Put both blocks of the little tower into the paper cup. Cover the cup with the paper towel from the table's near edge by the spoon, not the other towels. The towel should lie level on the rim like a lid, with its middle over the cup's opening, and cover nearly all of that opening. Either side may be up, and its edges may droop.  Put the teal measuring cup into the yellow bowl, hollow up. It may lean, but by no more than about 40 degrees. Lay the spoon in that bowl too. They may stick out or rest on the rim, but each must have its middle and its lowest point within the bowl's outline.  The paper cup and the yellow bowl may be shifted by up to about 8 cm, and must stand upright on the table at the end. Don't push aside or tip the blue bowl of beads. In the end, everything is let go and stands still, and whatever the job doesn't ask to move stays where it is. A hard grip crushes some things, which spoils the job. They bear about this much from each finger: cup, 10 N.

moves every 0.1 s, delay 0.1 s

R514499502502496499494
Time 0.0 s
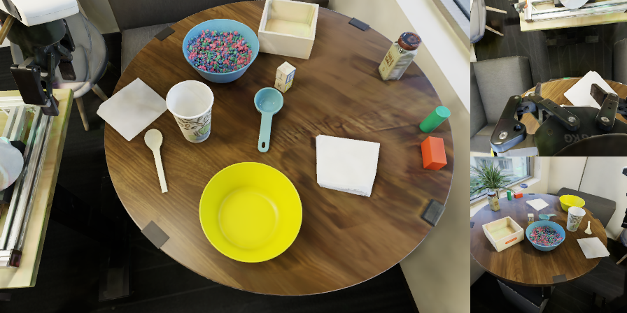C563 R425605332486597480497520598087e317520335

R529497504505491499494
R543496505507487498486
R552495506509485498491
R555496506510485498493
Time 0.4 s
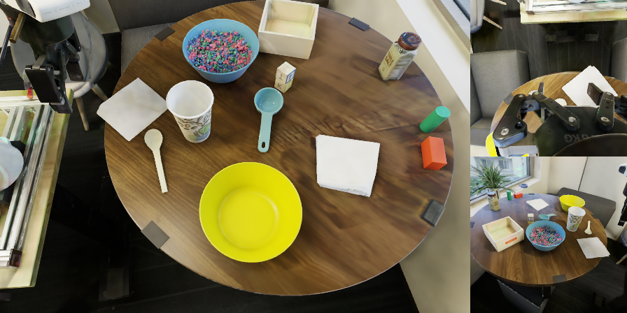C563 R431605333490598481490518598075e320519335

R556496508510485499491
R556496509510485499491
R556496510510484498493
R557496510511484498491
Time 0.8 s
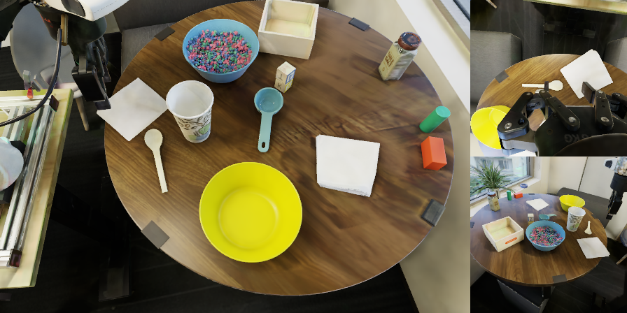C563 R445604334494599488476510596063e331517334

R557496509511484498491
R557496509510484498493
R558496509510484498491
R558497510510484498491
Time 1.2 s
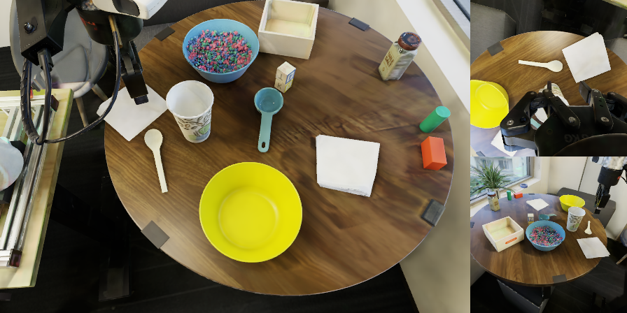C563 R459603336497600496461502592053e343516333

R558497509510485497491
R559499509510485497491
R559501508510484497493
R559503508509484497495
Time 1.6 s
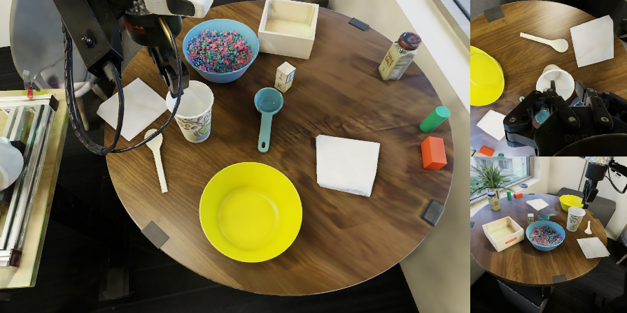C563 R474602339500600505448495585039e356517334

R559506507509484497496
R559508507509484497495
R559509506509484497500
R558511505510484497500
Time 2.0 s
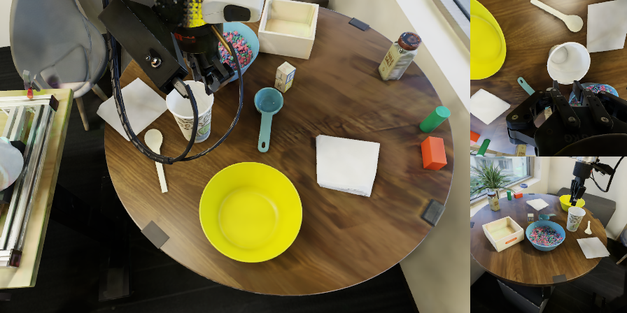C563 R488604341501599513435490576032e369520334

R557512504510484497500
R555513503510484498500
R553514503509484498495
R550513503509485498495
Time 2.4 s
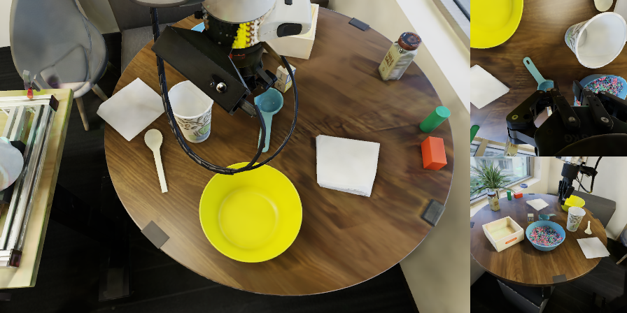C563 R503609342501598521425487564031e383527334

R544511504508487499500
R538508504508488499500
R529504504506491499500
R525502504506492499500
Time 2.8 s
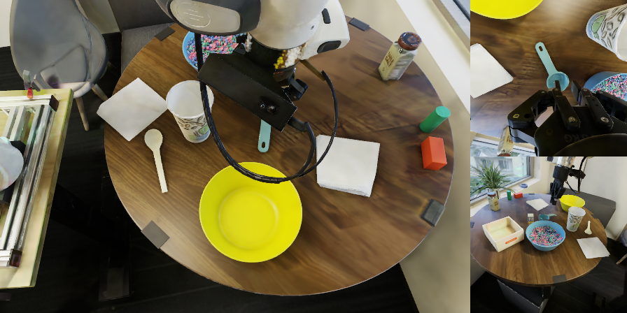C563 R514613342500596527418485554027e395535333

R520501504505493499500
R517501504505494499500
R515501503505495499500
R514501502505495500500
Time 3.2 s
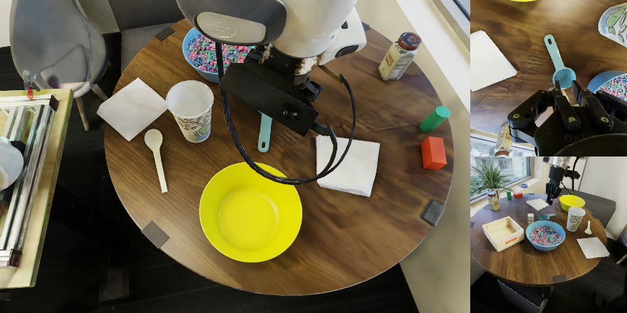C563 R519615343499596529415484550027e401540332

R513501502505495500500
R513500502505495499500
R511500502505496499500
R508499502504497500500
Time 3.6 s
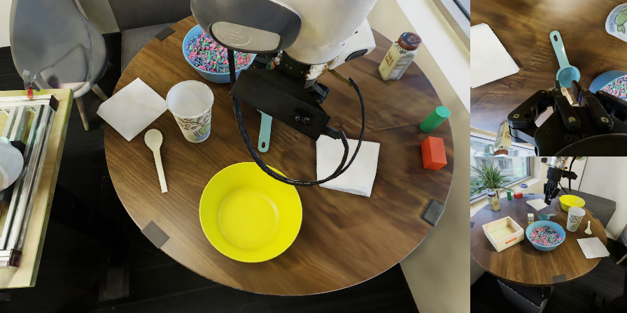C563 R522616343499595531413484546027e404543331

R505498502503498500500
R503496502503498500500
R502496502503498500500
R501496502503499500500
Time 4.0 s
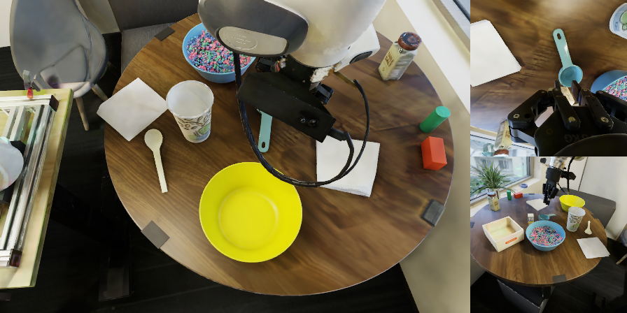C563 R524617343498595532412483545027e405545331

R501497501503499500500
R501498501
hold
hold
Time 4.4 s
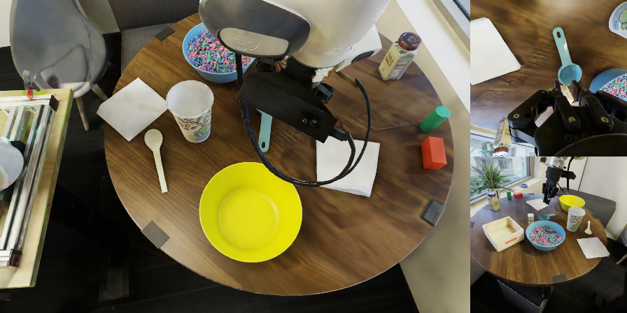C563 R524616343498594534412482544027e406546330

hold
hold
hold
hold
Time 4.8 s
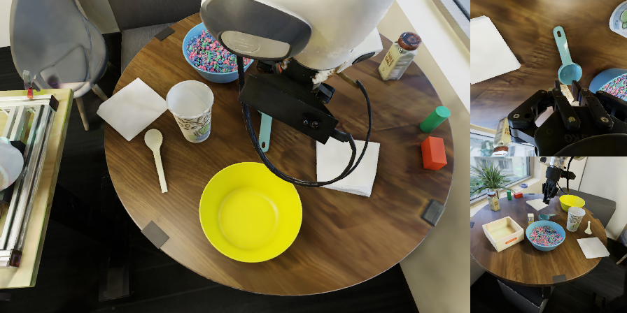C563 R524616344498594534412482544027e406546330

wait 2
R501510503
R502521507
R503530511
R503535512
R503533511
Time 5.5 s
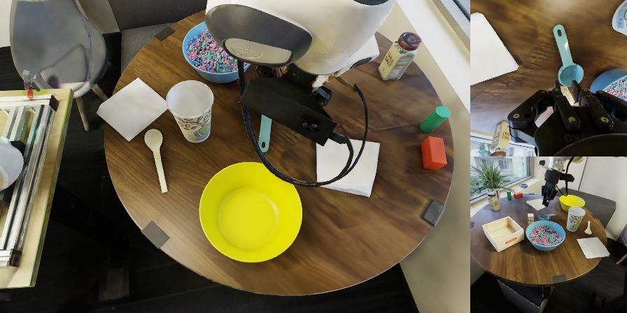C563 R524620345497594535412481543027e407547330

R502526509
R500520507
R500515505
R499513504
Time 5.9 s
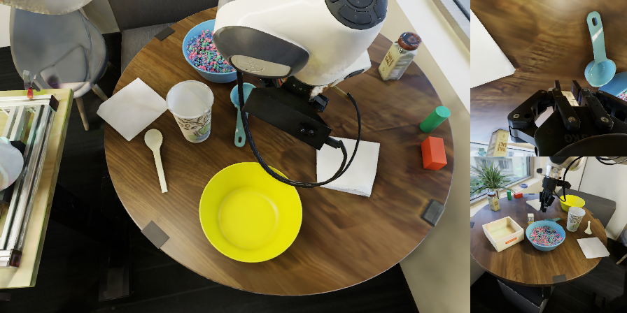C563 R525628348496594535412480543027e409549331

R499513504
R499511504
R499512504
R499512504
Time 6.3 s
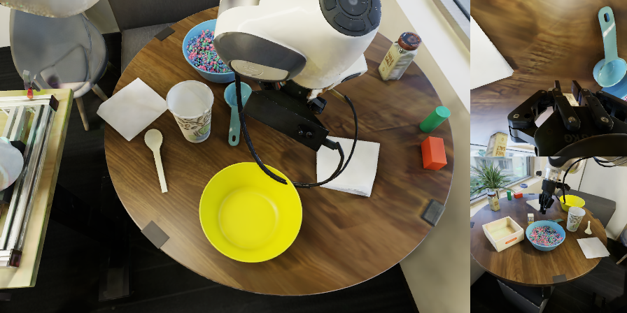C563 R525631349496594535412480544027e409550332

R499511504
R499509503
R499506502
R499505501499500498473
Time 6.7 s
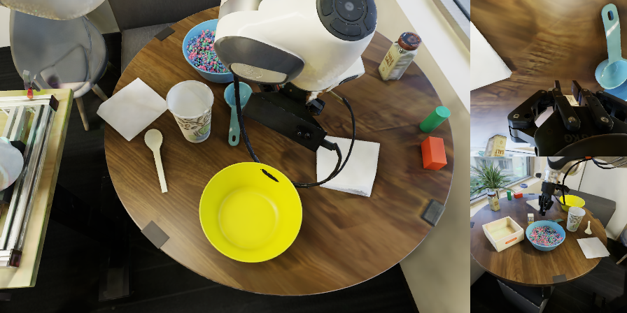C563 R525633349496594535412480544027e409550332

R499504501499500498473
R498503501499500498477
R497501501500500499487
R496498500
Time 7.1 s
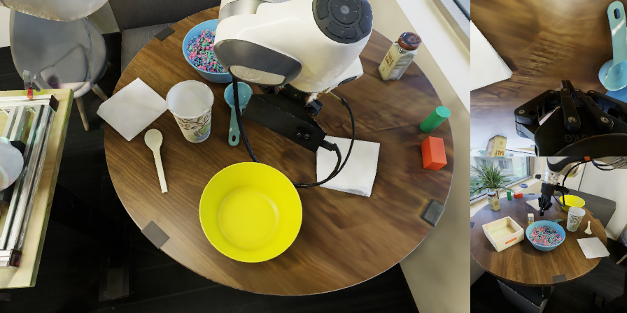C563 R526634350498594534412482544002e409550332

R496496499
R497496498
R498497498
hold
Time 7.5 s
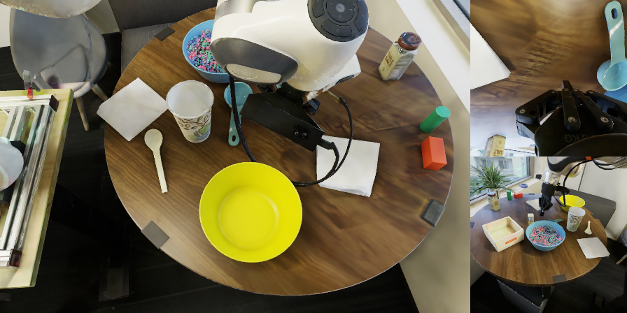C563 R525634350498594534412482544000e408549332

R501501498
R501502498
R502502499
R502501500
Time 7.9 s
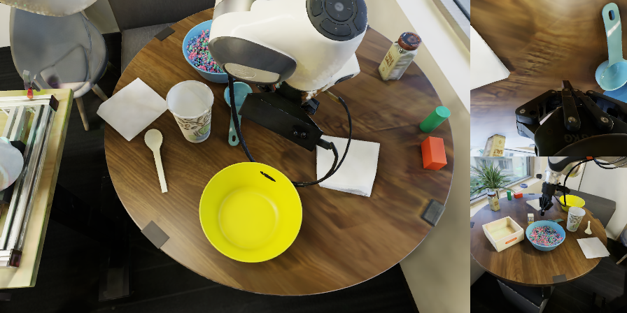C563 R524633350498594534412482544000e408548332

R502501500
R502501500
R502501500
R502501500
R502501500
R498489500500499500514
R494477500
R483472501500498500520
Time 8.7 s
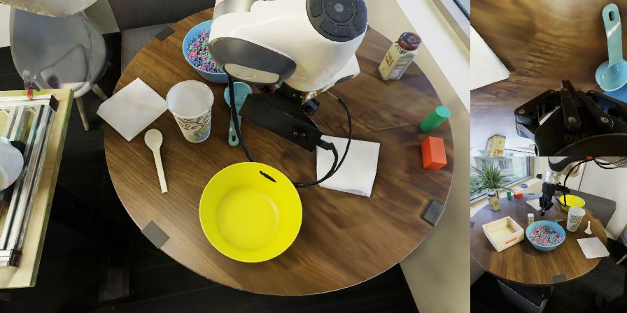C563 R524633350498594534412482544008e407547332

R473470501500498500510
R465474501500497501508
R462479501500497502500
R466485501500497502500
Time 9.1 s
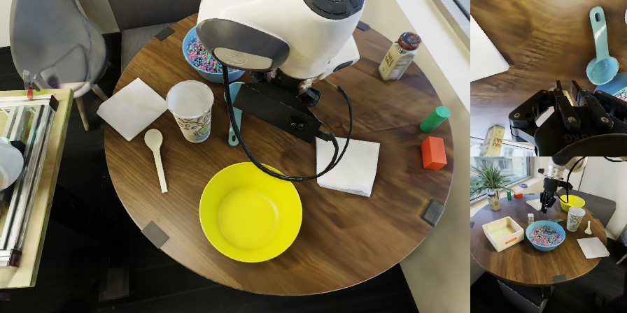C563 R522626350499594534411484542023e404543332

R469489500500498502500
R473491500
R476492500
R479492501
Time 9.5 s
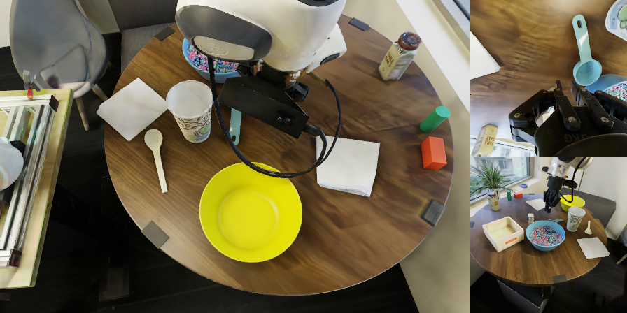C563 R516623350498594534410483541023e399538332

R480492501500498501500
R481492501
R482492501
R485493501
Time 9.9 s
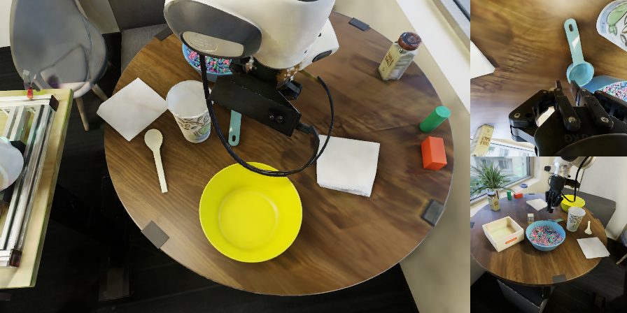C563 R512622350497594534410483540023e396536332

R488494501
R490496501
R492497501
R493497501
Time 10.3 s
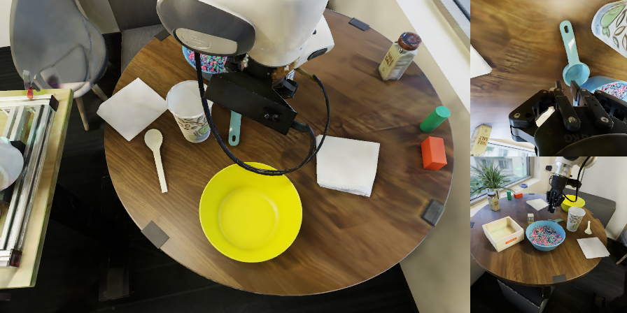C563 R510621350497594534410482539023e395534332

R496497501
R498498500
hold
hold
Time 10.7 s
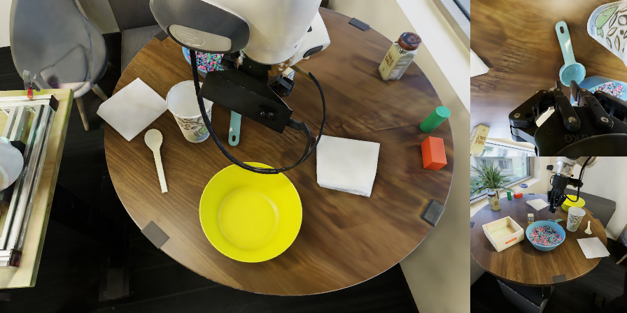C563 R509620350496594535410482539023e393533332

R501501499
R502501499
R502501500
R502501500
R502501499
R502501499
R502501499
R502513501499502500500
R501522502499503500500
R501527503499503500500
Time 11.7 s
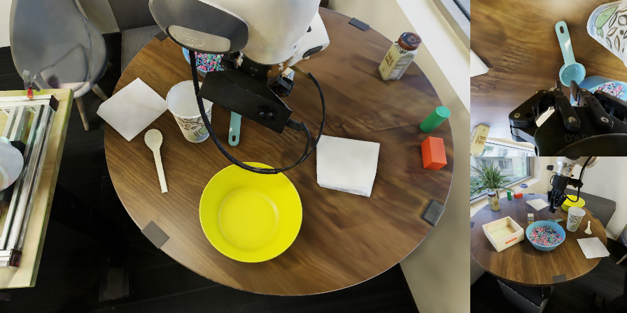C563 R509621350497594535410482539023e393533332

R500528505499503500500
R500525506
R500520507
R500516507
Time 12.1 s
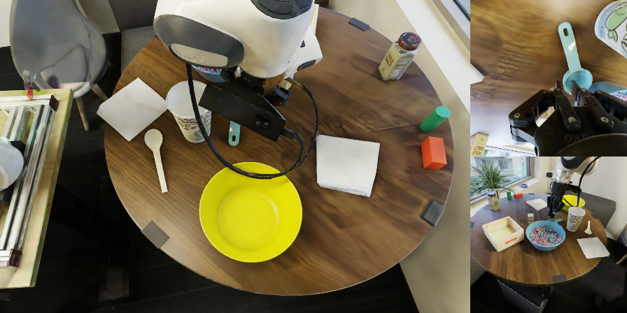C563 R509629351498594534410483541023e394534333

R501513506
R501510505
R501509505
R501510506
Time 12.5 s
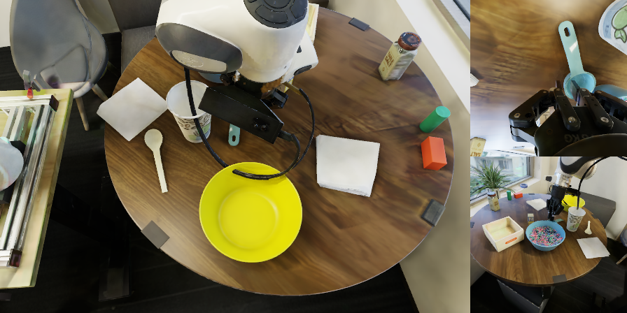C563 R508632352498594534410483541023e395534333

R502511506
R502509506
R502507505
R502504504500501501478
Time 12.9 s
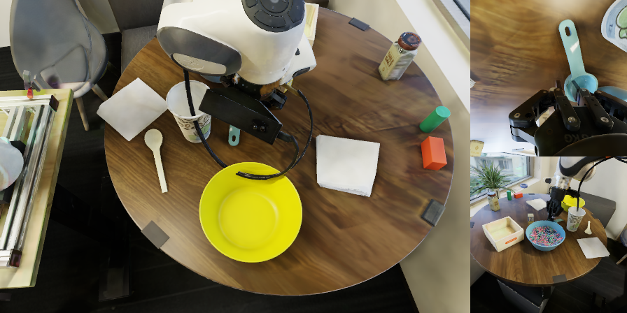C563 R508634353498594534410483541023e395535333

R502503503500502501478
R502502503500502501481
R502501502500502500491
R501503500500501500494
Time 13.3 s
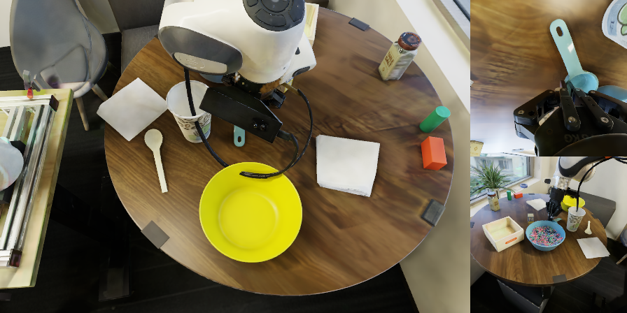C563 R508634354498594534411483541006e395535333

R501503499500501501495
R501503499500501501495
R501503499500501500495
R501503499
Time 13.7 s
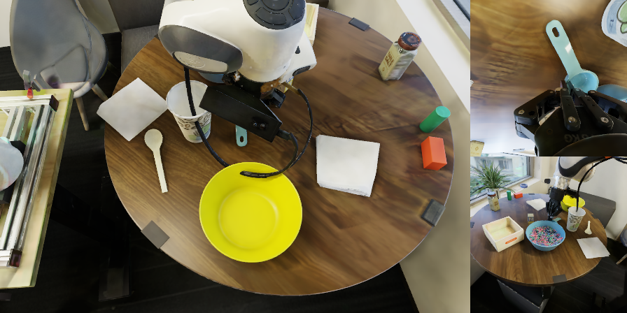C563 R508634354498594534411483542005e395535333

R501503499
R501503499
R500503499
R500503499
R500503499
R500503499
R499489496
R498475493
R498460482496500500495
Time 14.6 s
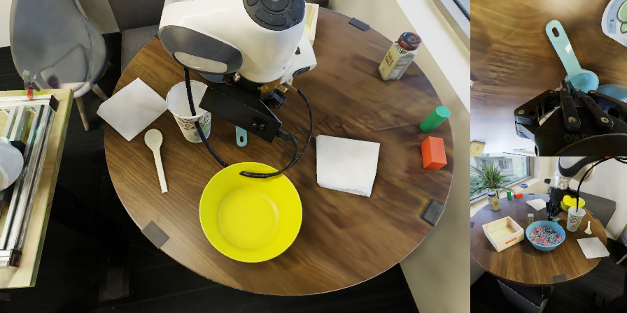C563 R509634354498594534411483543005e395535333

R498445472493501501495
R497442463488501502495
R498446457485502502495
R499454455483503502495
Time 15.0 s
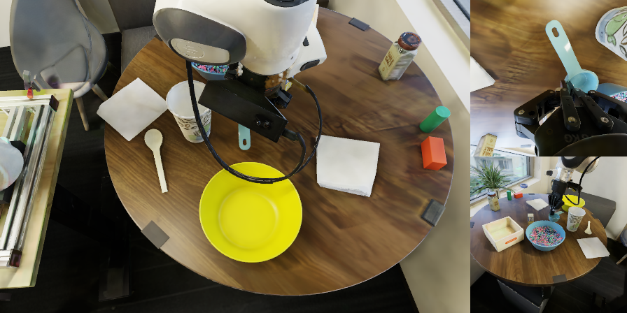C563 R510625346499596528412486545005e394534333

R498466466486503503495
R498470465486503503495
R499471462485503503495
R501469456483503503495
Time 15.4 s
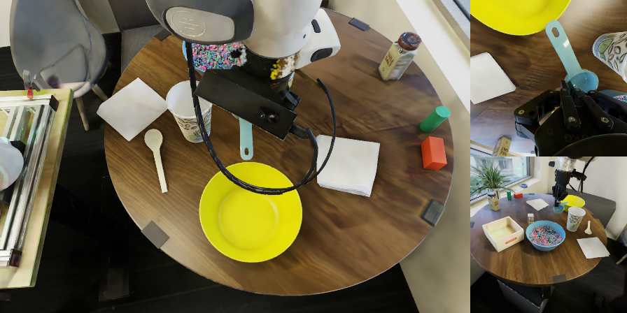C563 R511617335499599515414492550005e393533333

R501473463486503503495
R502477461487503503495
R502482457487503503495
R503485450486504503495
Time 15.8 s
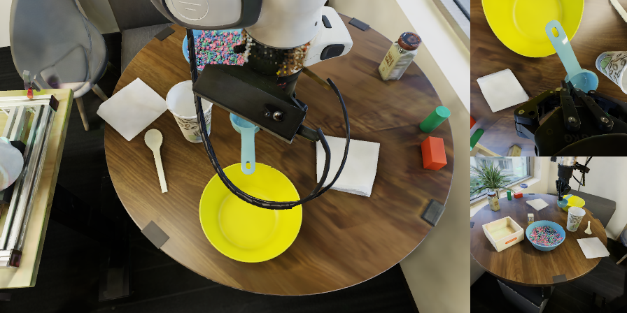C563 R512612323498600502415497553005e394534332

R502486459488503502495
R501488458489503502495
R501490459490503502495
R500491458490503502495
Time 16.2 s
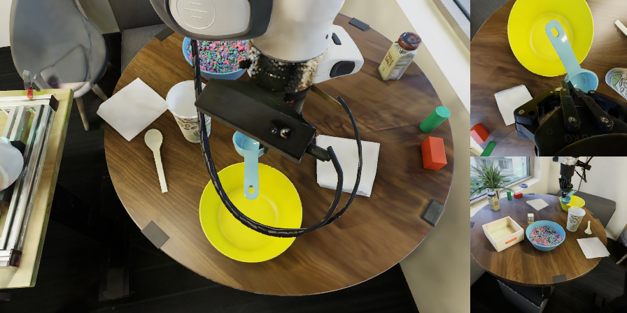C563 R513612311498600492416502555005e396535332

R500491460491503502495
R500490469493503502495
R500490473494502501495
R500489477494502501495
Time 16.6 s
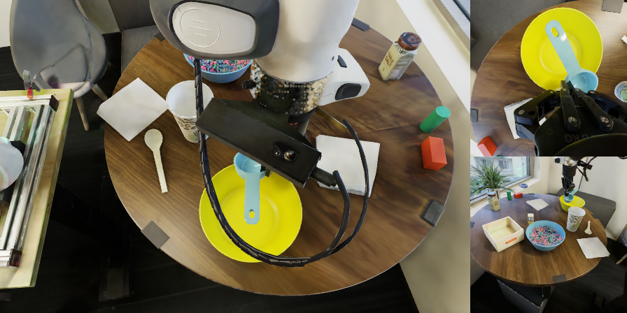C563 R513613302496599486417505556005e397537330

R500489478495502501495
R500489480495502501495
R500489482496502501495
R500490482496501501495
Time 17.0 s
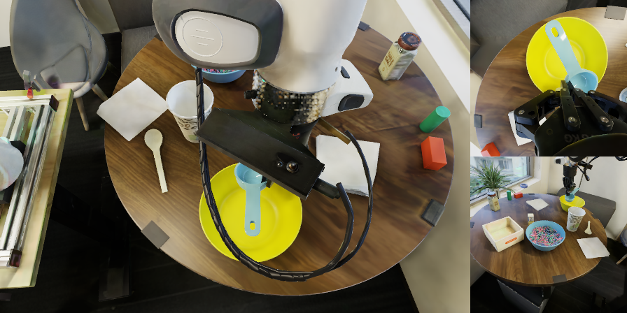C563 R514614297496598483418506557005e398538330

R499489483496501501495
R499489483496501501496
R499489485496501501496
R499488488497501501496
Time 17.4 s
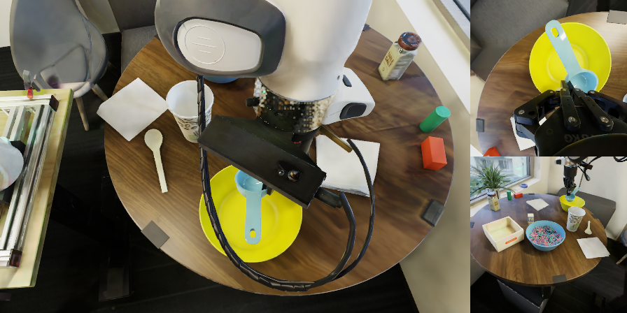C563 R514614295495598481418507557005e399538329

R499488491
R499487492
R499487492
R498487492
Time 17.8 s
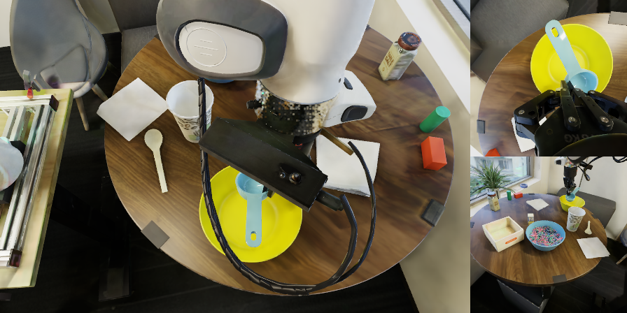C563 R514614294495598480418508557005e399539329

R497489494
R498493497
R498497500
R499500502
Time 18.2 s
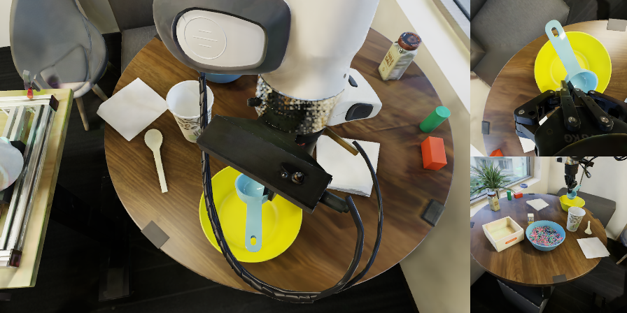C563 R514611291495597478418508557005e399539329

R500501502
R500501502
hold
hold
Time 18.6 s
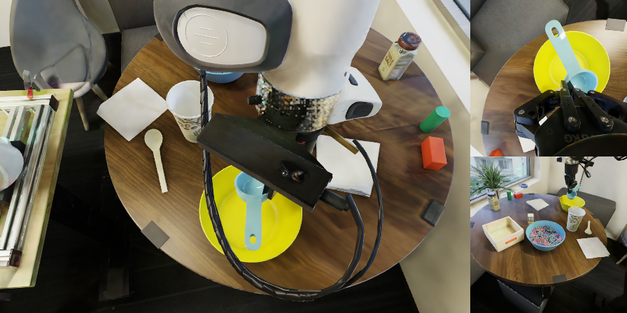C563 R514611292494598479418508557005e400539329

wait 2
R499512499
R498523499
R498533499
R499537499
R499534499
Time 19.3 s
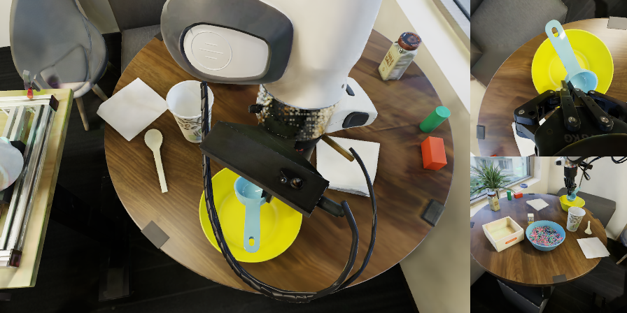C563 R513616292493597479419507558004e401540328

R499523500
R498518500
R498514501
R498513501500499497496
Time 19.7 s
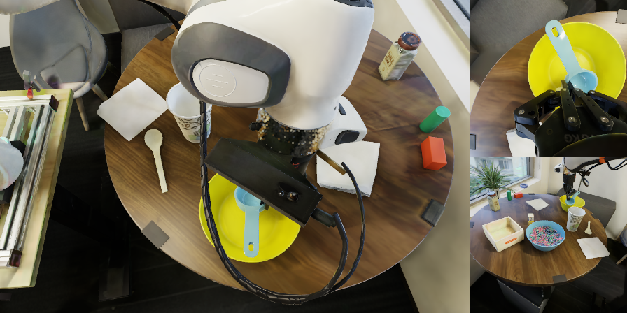C563 R513624291492597479419506558004e402541328

R498514500
R498512500
R498511500
R498511500
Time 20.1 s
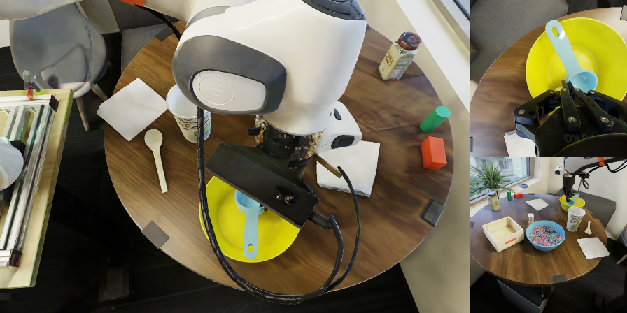C563 R513627292493597479418507558004e402541328

R498512500
R498510500
R498508500
R499505500500500498514
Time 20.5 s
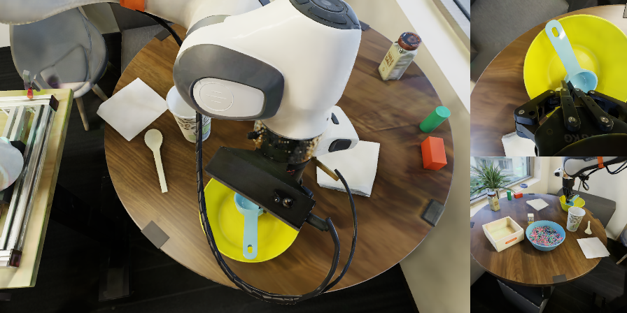C563 R513629292493597479418507558004e402542328

R499504500500500498514
R499503500500500498513
R499503500
R498503500
